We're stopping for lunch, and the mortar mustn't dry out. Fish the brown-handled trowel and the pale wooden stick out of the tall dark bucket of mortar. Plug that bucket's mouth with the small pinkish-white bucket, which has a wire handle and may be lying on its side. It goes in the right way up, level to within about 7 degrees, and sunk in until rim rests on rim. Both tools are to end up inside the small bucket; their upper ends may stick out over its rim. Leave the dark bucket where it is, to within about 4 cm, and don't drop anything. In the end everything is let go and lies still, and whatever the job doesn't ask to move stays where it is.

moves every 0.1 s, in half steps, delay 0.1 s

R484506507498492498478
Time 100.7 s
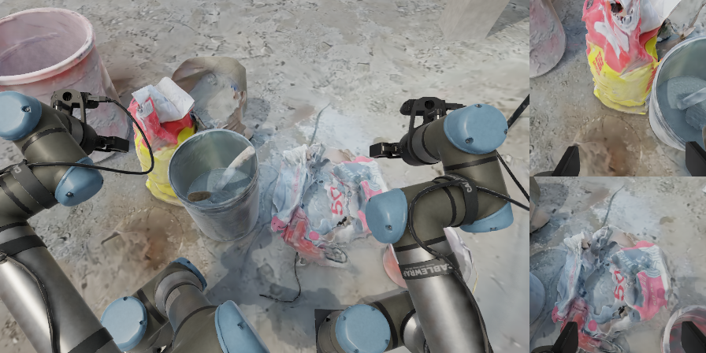C558 R581658367502587550600499498087 L403661371500588548600501498088

R467514512494486494478
R431528526489470487480
R410536533485460481500
R386542544483448477500
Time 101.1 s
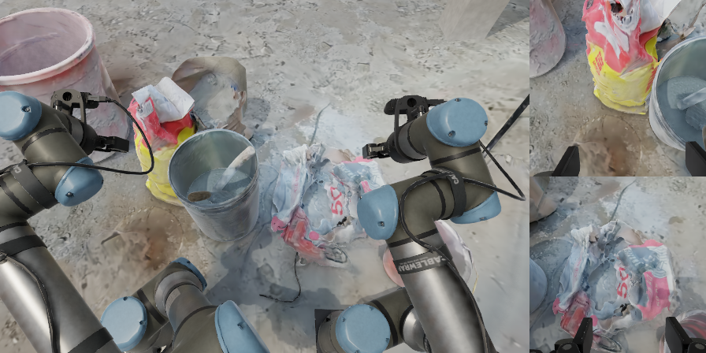C558 R573661370501589546599494510065 L403661371500588548600501498088

R381546546481446477500
R375548548481444477500
R377548548481446477500
R375548548481446477500
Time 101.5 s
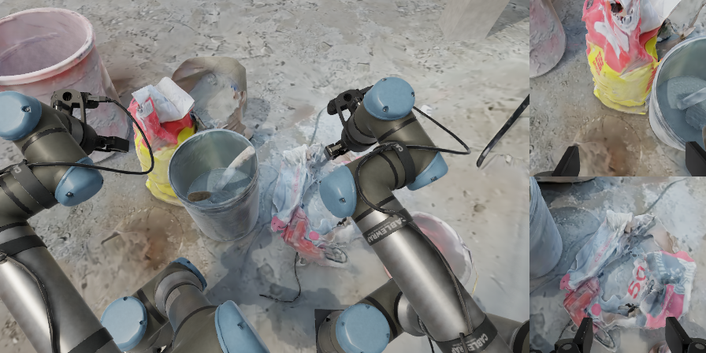C558 R551670378500594535588483544065 L403661371500588548600501498088

R375548548479446475500
R375548548479444475500
R375548548481444475500
R377548548481444477500
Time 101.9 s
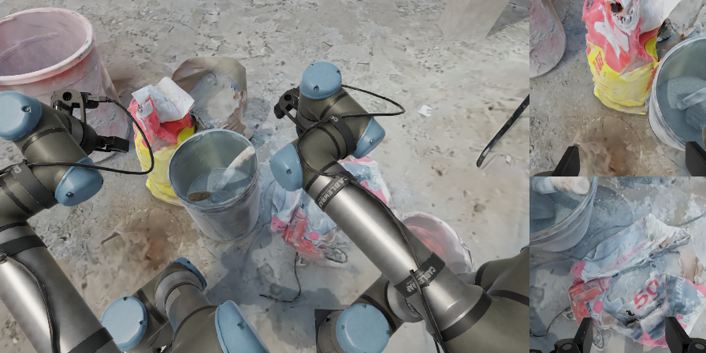C558 R525680388506597522560479577065 L403661371500588548600501498088

R377548548481446477500
R377548548479446477500
R377548548481446475500
R377548548481444475500
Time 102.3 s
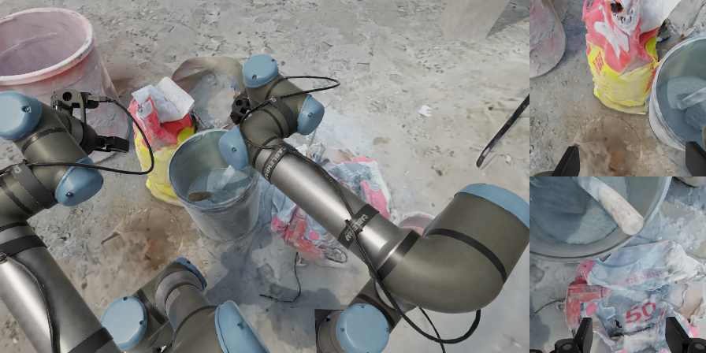C558 R502689397514598513526483595065 L403661371500588548600501498088

R377550548481444475500
R385546546481448479500
R394542543483452479500
R416532534487462483500
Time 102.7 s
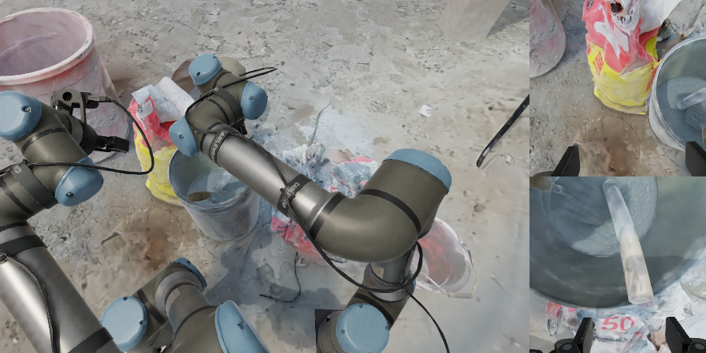C558 R483697404524597509495492600065 L403661371500588548600501498088

R433528525489470485500
R461516516492482492500
R473510511496490496500
R490504505
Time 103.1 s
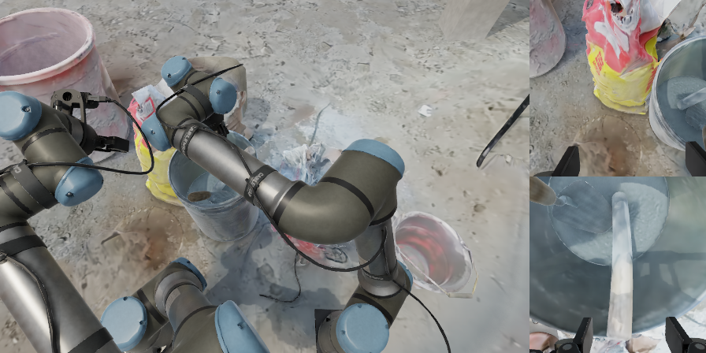C558 R472701409530595507477500597065 L403661371500588548600501498088

R494502502
hold
hold
R516522501497500510500
R530542500495502520500
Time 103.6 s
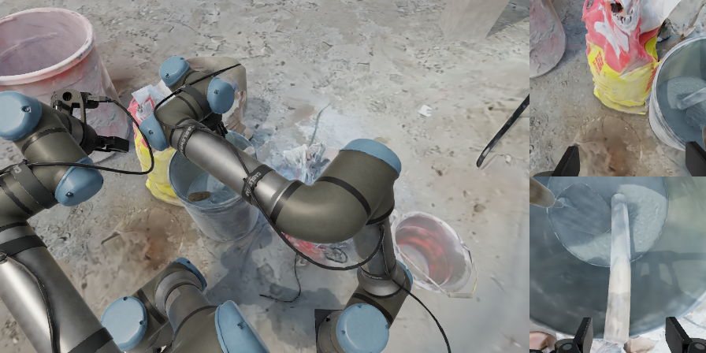C558 R471702409530595507476500597065 L403661371500588548600501498088

R548570500492506532500
R548580500492506534500
R540588502495504522500
R524584501497502510500
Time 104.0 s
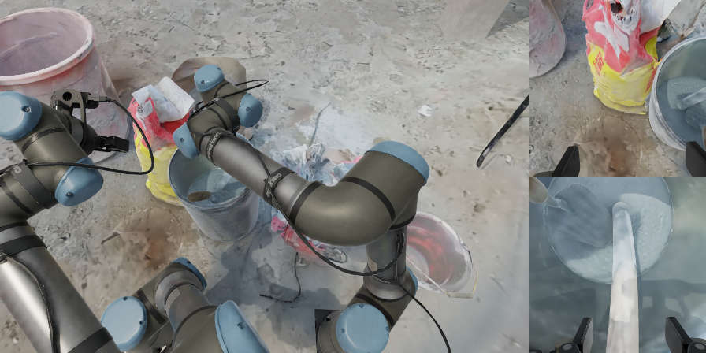C558 R479715409513599503479500598065 L403661371500588548600501498088

R512566501500500500460
R508554500500500500460
R504528500500500500460
R500514500500500500460
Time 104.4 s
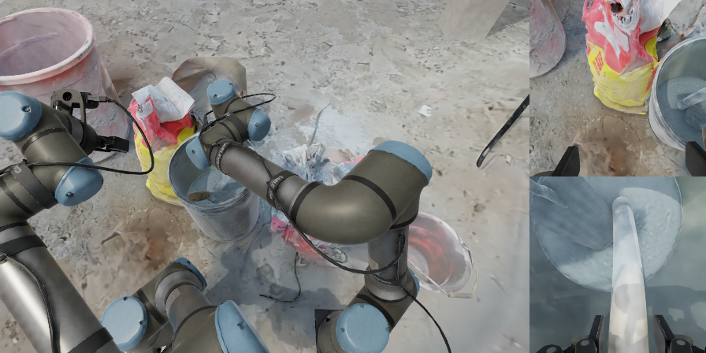C558 R481727409510599502479500598034 L403661371500588548600501498088

R500502500500500500466
R500502500500500500466
R500502500500500500466
hold
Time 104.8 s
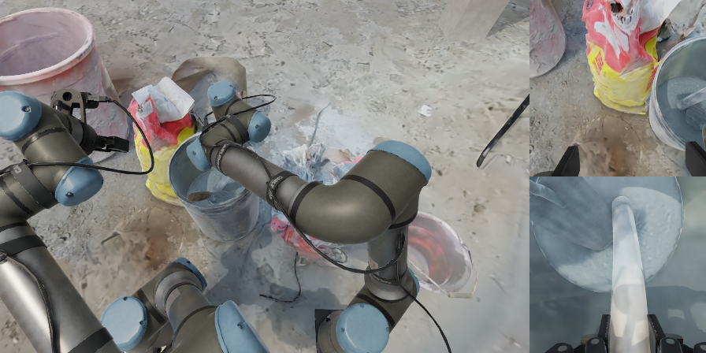C558 R481727409510599502479500598034 L403661371500588548600501498088

R500478500
R500454500
R500404500
R500374500
R500350500
